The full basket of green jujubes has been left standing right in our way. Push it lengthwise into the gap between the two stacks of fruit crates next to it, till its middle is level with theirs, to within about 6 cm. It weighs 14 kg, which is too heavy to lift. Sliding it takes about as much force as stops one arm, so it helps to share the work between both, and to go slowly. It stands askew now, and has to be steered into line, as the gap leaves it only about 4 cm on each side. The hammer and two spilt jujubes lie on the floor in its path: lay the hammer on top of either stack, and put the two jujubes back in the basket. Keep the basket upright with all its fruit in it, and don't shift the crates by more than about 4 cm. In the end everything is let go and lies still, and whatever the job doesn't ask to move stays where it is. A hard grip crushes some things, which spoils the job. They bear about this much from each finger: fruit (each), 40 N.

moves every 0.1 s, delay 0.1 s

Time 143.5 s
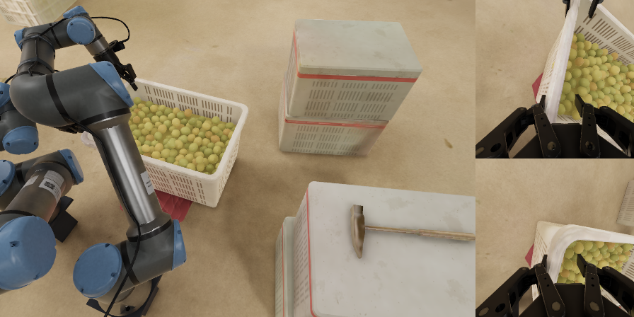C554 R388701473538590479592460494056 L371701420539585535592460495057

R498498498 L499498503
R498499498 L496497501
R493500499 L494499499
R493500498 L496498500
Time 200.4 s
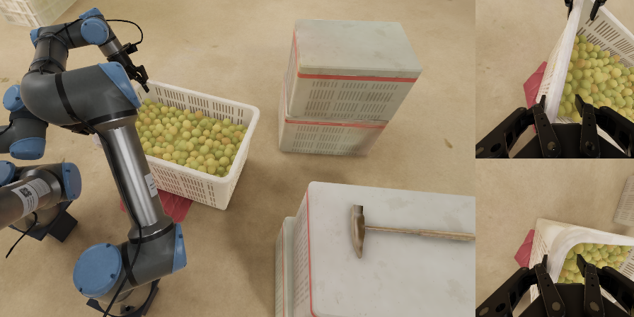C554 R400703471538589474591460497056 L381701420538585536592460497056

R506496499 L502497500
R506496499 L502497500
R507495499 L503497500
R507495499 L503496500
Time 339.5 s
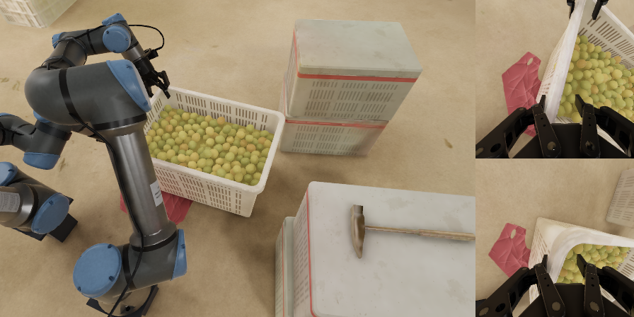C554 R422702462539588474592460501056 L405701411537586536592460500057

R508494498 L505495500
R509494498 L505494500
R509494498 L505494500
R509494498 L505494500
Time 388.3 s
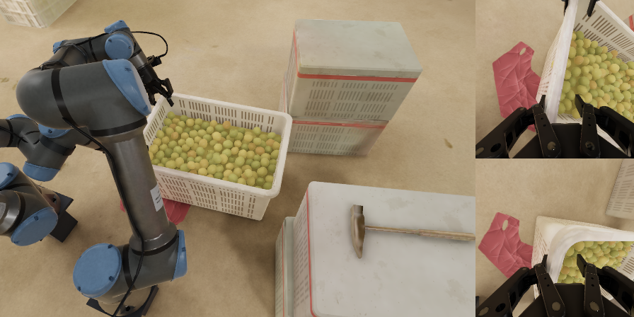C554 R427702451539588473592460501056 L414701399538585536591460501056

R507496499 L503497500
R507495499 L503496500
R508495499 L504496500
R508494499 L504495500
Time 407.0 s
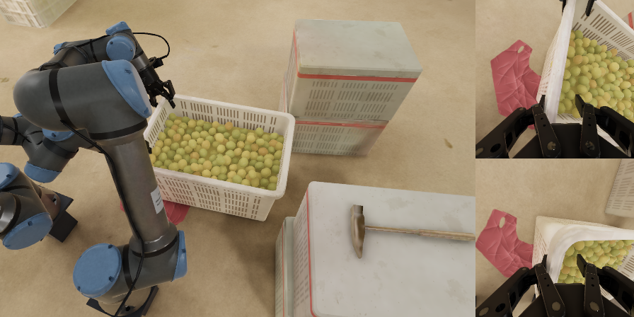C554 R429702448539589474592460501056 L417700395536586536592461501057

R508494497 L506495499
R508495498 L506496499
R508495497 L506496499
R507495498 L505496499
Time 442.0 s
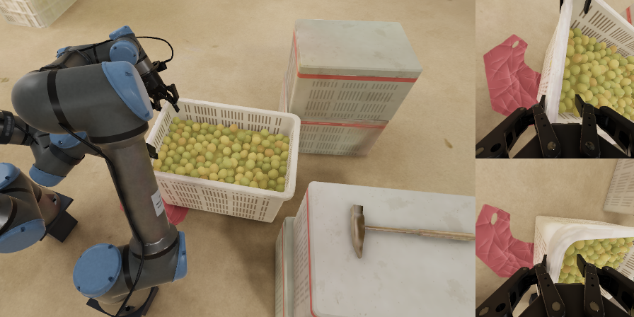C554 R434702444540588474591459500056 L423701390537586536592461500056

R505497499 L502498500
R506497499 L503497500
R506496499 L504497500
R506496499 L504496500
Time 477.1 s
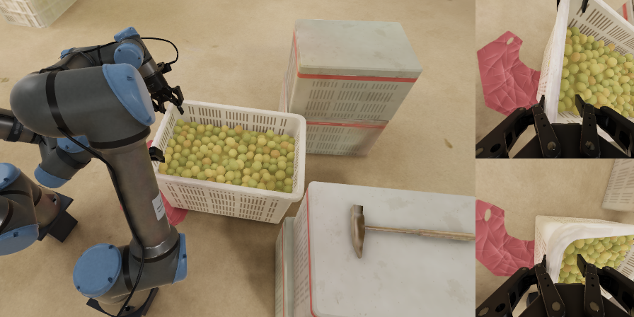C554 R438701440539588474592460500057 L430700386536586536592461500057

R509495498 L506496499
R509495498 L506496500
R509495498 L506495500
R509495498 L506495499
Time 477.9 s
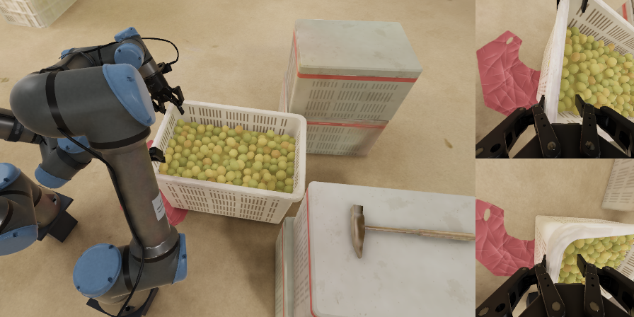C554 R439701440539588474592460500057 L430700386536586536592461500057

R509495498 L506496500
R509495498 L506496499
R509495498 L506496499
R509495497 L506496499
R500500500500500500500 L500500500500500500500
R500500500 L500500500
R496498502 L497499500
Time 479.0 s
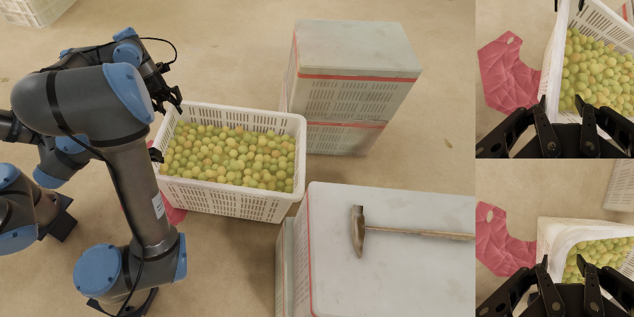C554 R437702441539588474592460500056 L429700385537586536592461500056

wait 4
R501500498 L501501501500500499500
R502500497 L501502501500500498500
R504499497 L501503501
R504497498 L500503501
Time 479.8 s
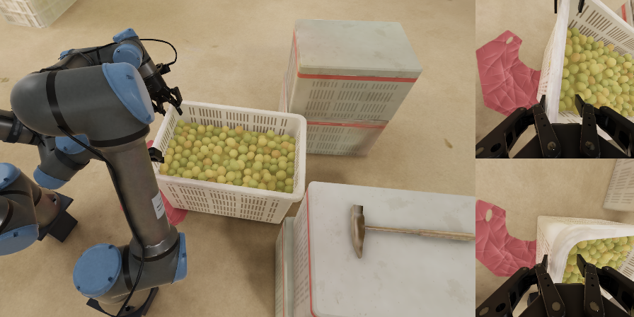C554 R437703440539588474591460500056 L429700386538585536591460500056

R505497498 L501503501
R504498497 L501503501
R505498498 L502501500
R504497499 L502499500
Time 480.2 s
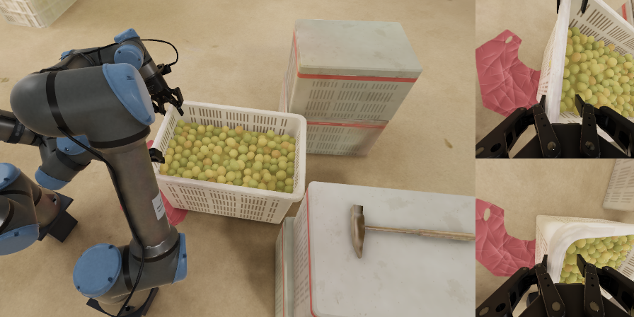C554 R438702439539588474591460500056 L430702386538585536591459500056

R504497500 L503498500
R504497500 L503497500
R505496500 L503497500
R506496500 L503497500
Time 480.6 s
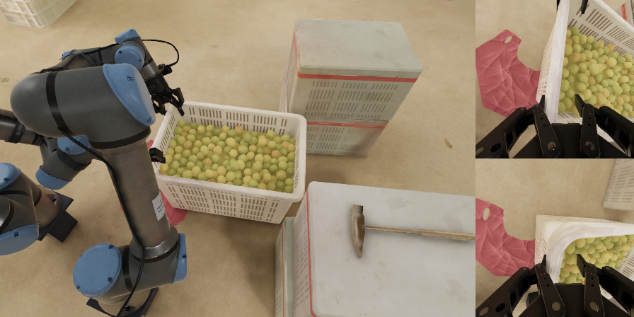C554 R439702439539588474592460501056 L430701386538585536591460500056

R506495500 L503496500
R506495500 L504496500
R507494500 L504495500
R507494500 L504495499
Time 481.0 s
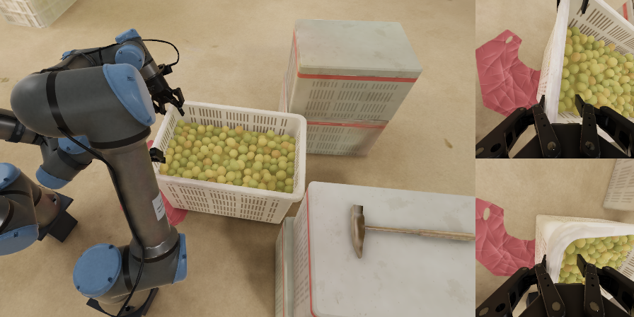C554 R439702439539588474592460501056 L430701386537586536592460500057

R507493500 L504494499
R508493500 L505494499
R508492500 L505493500
R508492500 L506493500
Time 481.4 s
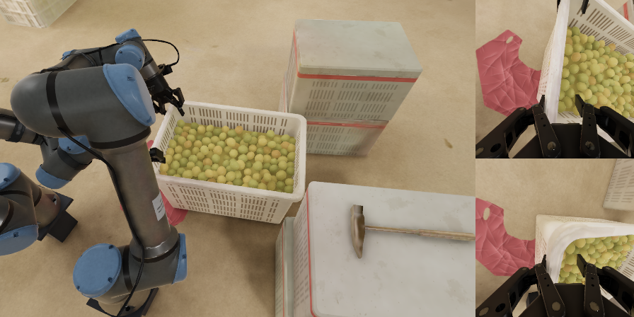C554 R439702439538588473592460501056 L430701386536586536592461500057

R508492500 L506493500
R508492500 L506493500
R508492500 L506494500
R508493500 L506494499
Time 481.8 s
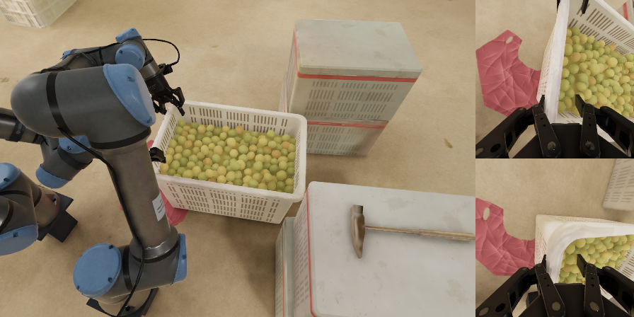C554 R439702439538588473592460501056 L431701386536586536592461500057

R508493499 L506494499
R508493499 L506494499
R508493499 L506495499
R508494499 L505496499
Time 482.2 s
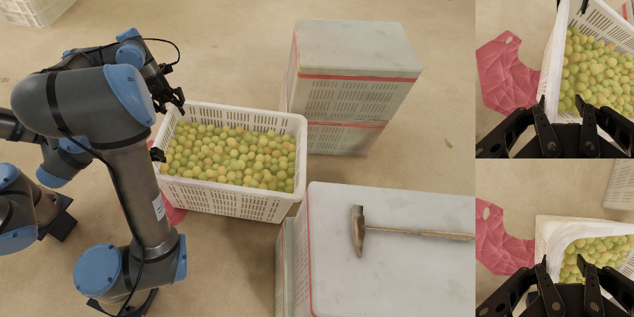C554 R439702439538588474592460501056 L431700386536586536592461500057

R508494499 L506495499
R508494499 L506495499
R508494499 L506495499
R508494499 L506495499
R508494499 L506495499
R508494499 L506495499
R508494499 L506495499
R508494499 L506495499
R509494499 L506495499
R509494499 L506495499
R509494499 L506495499
R509494499 L506495499
R509494499 L506495499
R509494499 L507495499
R509494499 L507495499
R500500500500500500500 L500500500500500500500
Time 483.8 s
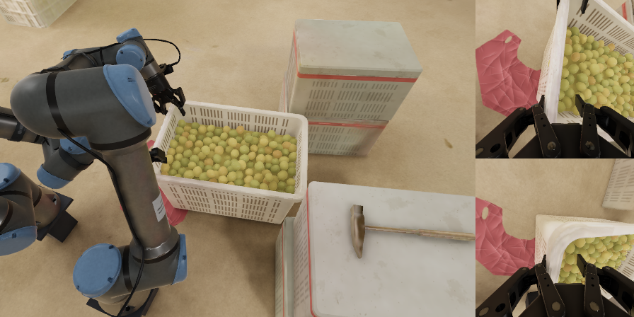C554 R439702439538588473592460501056 L431700385536586536592461500057

R500500500 L500500500
R494505502 L491502502
R493500503 L489499505
R495499503 L491498505
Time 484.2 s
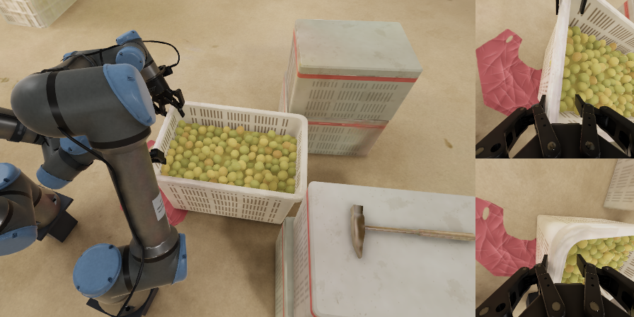C554 R439704439538588473592460501056 L430701386536586536592461500056

R496499503 L497500502
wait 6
R502499499500500499500 L502500499
R504498499500501498500 L504501498500501498500
R505497498 L505501497
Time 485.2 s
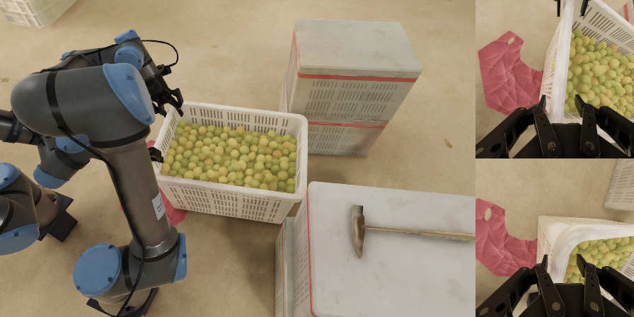C554 R438703439539588473592460500056 L429701386537586536592461500056

R504497498 L505501497
R505497498 L504502498
R505496498 L505501498
R505496498 L504500498
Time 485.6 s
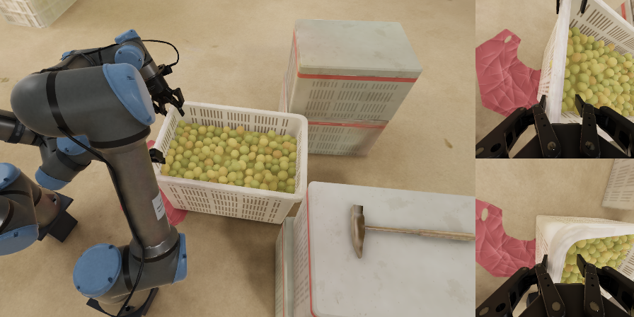C554 R439703439540588473591459500056 L430701386538585536591459499056

R504497499 L504498499
R505497499 L503498500
R505497499 L503498500
R506497499 L503498499
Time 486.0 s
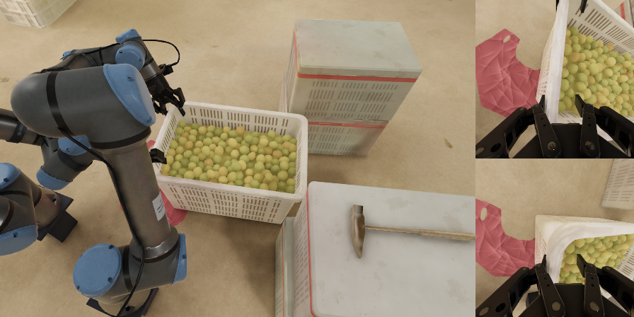C554 R440702439540588473591459500056 L431701385538585536591459499056

R507497499 L503498499
R507496499 L504497499
R507496499 L504496499
R507495499 L504496499
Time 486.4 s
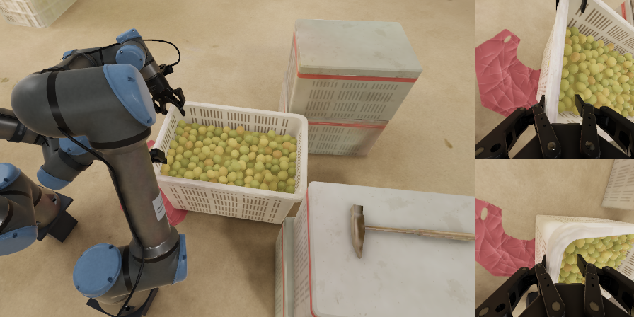C554 R440702439539588473591459500056 L432701385537586536592460500057

R508495499 L505495499
R508494499 L505495499
R509494499 L505494499
R509493499 L505494499
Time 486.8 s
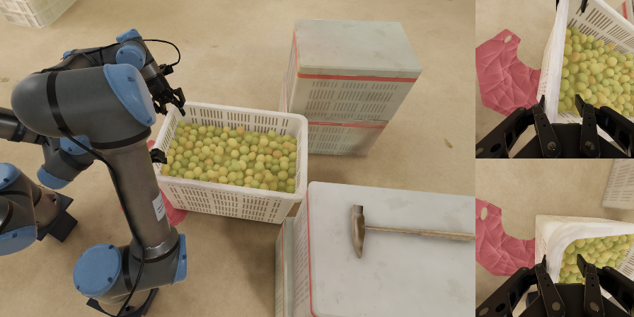C554 R440702439539588473591459500056 L432701385537586536592461500057

R509493499 L505494500
R509493499 L506493500
R509493499 L505493500
R509493499 L506494499
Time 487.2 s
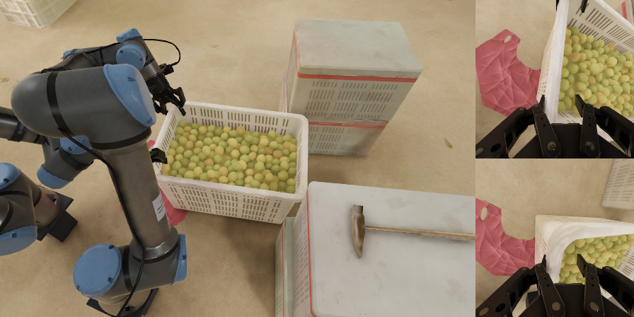C554 R440702439539588473591460500057 L432700385537586536592461500057

R509494499 L505494499
R508495499 L505495499
R509495499 L505495499
R509495499 L506495499
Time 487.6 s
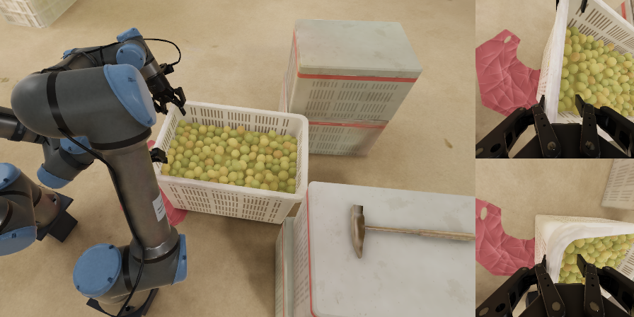C554 R441701438539588473591460500057 L432700385537586536592461500057

R509495499 L506496499
R509495498 L506496499
R509495498 L505496499
R509495498 L506496499
R509495498 L505496499
R509495498 L506496499
R509495498 L505496499
R509495498 L506496499
R509495498 L506495499
R508495498 L505496498
R508495498 L505496498
R509495498 L506496498
R509495498 L506496499
R509495499 L506496499
R509495499 L506495499
R509495498 L506495499
R509495498 L506496499
R509495498 L506496499
R509495498 L506496499
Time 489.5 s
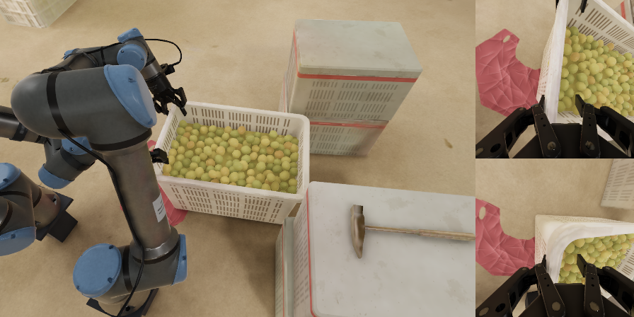C554 R441701438539588473591460500056 L433700385537586536592461500057

R500500500500500500500 L500500500500500500500
R500500500 L500500500
hold
R497503501 L493499503
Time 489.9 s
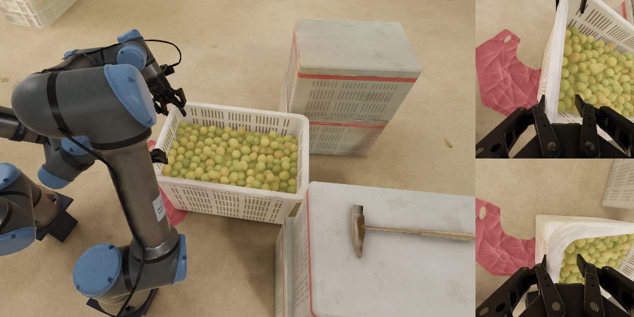C554 R440702438539588473591460500056 L432700385537586536592461500056

L496500503
L497500502
hold
hold
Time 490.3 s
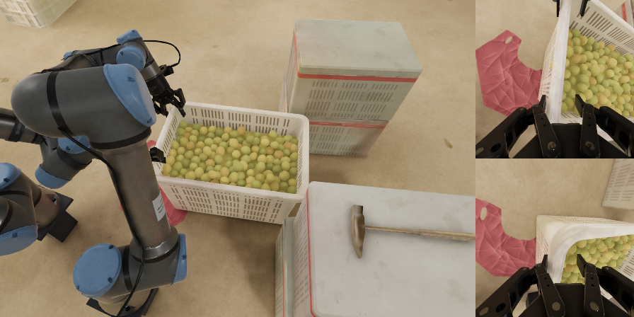C554 R440703438539588473591460500056 L431700385537586536592461500056

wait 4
R501499500 L501501499
L502501499500500499500
L502501499
R501498499 L502501499
R502498499 L502502499
R502498499 L502502499
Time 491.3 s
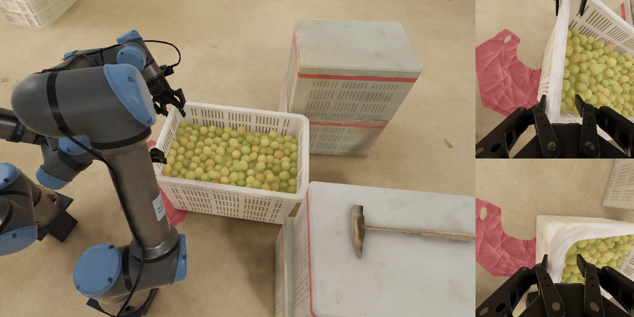C554 R440703438539588473591460500056 L432701385537586536592460500056

R501498500
R500498500 L502501500
R501498500 L502501499
R501497500 L503501499
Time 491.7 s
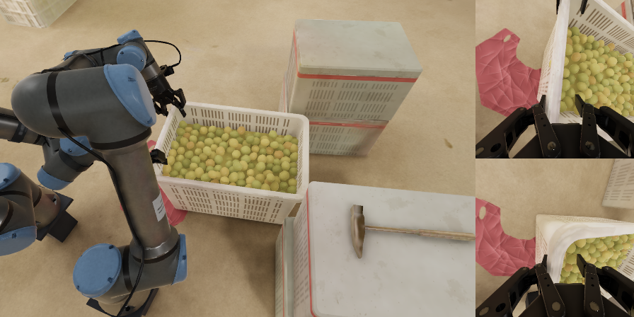C554 R441703438539588473591460500056 L432701385537586536592460500056

R501498500
hold
R501499500 L501499500
R502499500 L502498500
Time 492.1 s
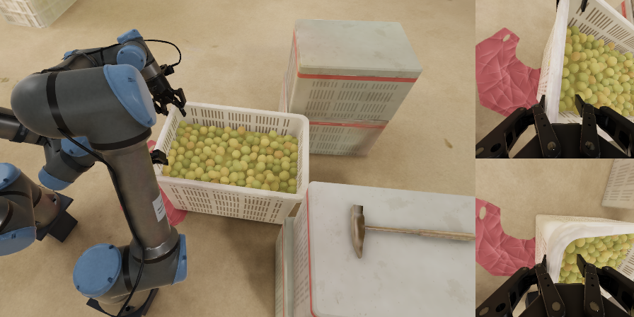C554 R441702438539588473591460500056 L433701384537586536592460500056

R503499500 L502497500
R503499500 L502498500
R504498500 L502497500
R504498500 L502497500
R504498500 L502497500
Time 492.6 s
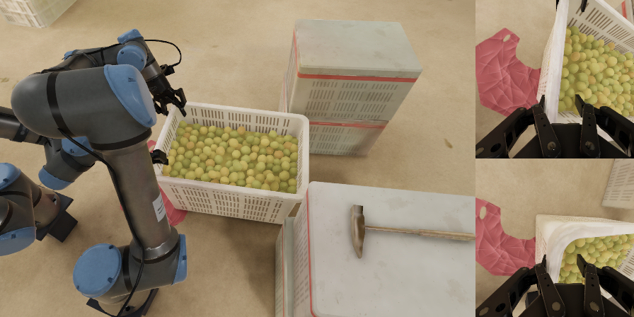C554 R441702438539588473592460500056 L433701384537586536592461500057

R504498500 L502498500
R504498500 L502498500
R504498500 L502497500
R504498500 L502497500
R504498500 L502498500
R504498500 L502498500
R504498500 L502498500
R504498500 L502498500
R504498500 L502498500
R504498500 L502498500
R504498500 L502498500
R505498500 L502498500
R505498500 L503497500
R506497500 L503497500
R507497500 L503498500
R507497499 L503497500
R508496499 L503496500
R508496499 L504496500
R508495499 L504496500
R508495499 L504495500
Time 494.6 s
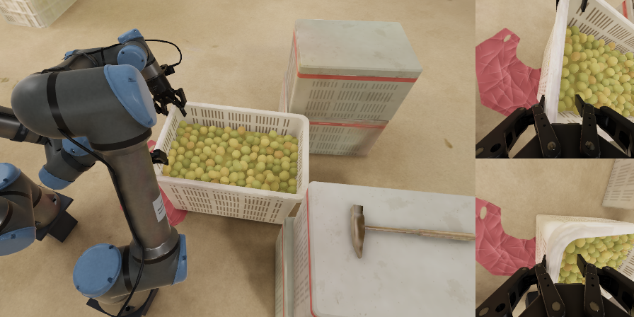C554 R441702438538588473592460500056 L433701384536586536592461500057

R509494499 L504495500
R509494499 L505494500
R509494499 L505494500
R509494499 L505494500
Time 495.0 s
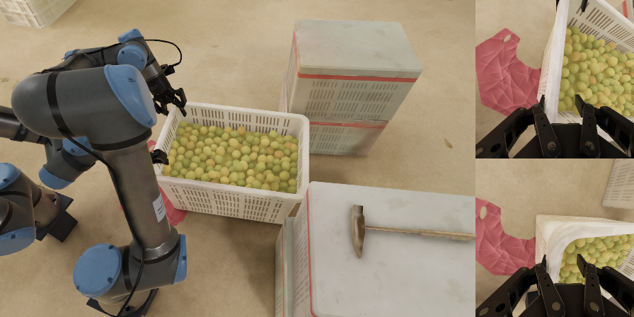C554 R441702438538588473592460500056 L433701384536586536592461500057

R509494499 L505493500
R509494499 L505494500
R509494499 L505494500
R508495499 L504495499
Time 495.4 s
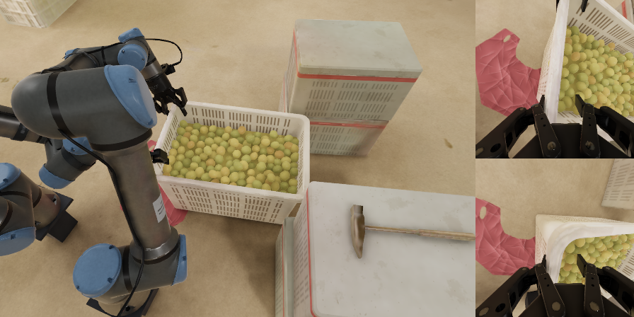C554 R441701438538588473592460500057 L433700384536586536592461500057

R508495499 L504495499
R508496499 L505495499
R508496499 L504496499
R508496499 L504496499
R508496499 L504496499
R509496499 L505496499
R509497499 L505497499
R509497499 L505497499
R509496499 L505496499
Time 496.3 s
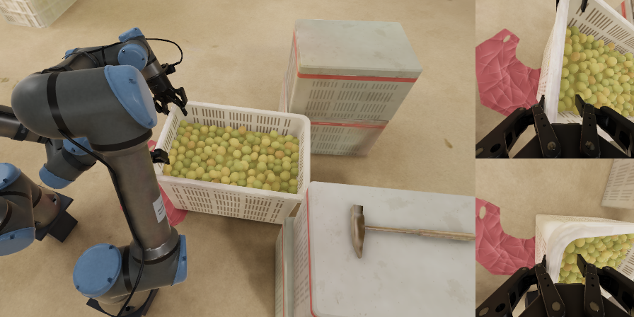C554 R442701438538588473592460500057 L434700384536586536592461500057

R508496498 L505496499
R509496498 L505496498
R508497498 L504497498
R508497498 L504497498
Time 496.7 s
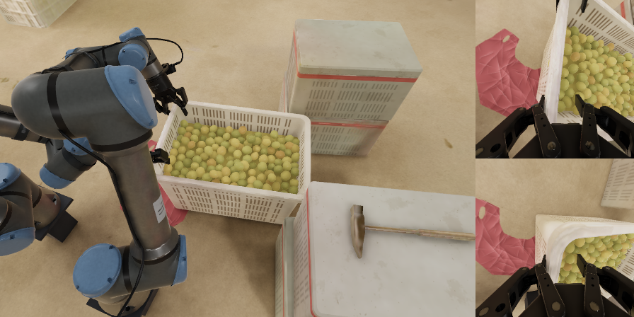C554 R442701438538588473592460500057 L434700384536586536592461500057

R508496499 L505496499
R509496499 L505496499
R509496499 L505496499
R509496499 L505496499
R509496498 L505496499
R509496498 L505496499
R509496498 L505496499
R509496499 L505496499
R510496499 L506496499
R510496498 L506496499
R509496498 L506496499
R510496498 L506496499
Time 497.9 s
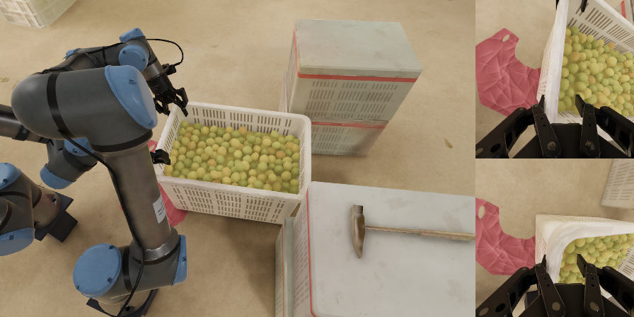C554 R443701437538588473592461500057 L435700384536586536592461500057

R509496498 L505496499
R500500500500500500500 L500500500500500500500
R500500500 L500500500
L497498504
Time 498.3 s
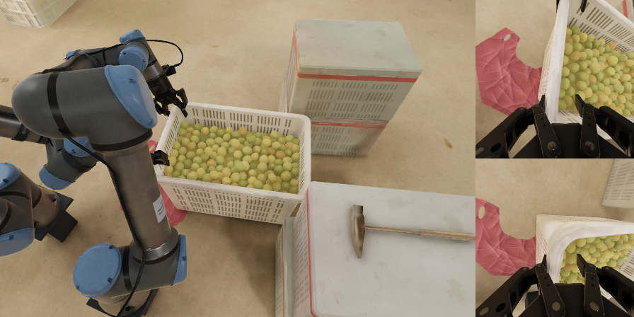C554 R442702437538588473592461500056 L434701383535586536592462500056

R498502501 L498499504
R499503500 L497500503
R499503500
R499502500
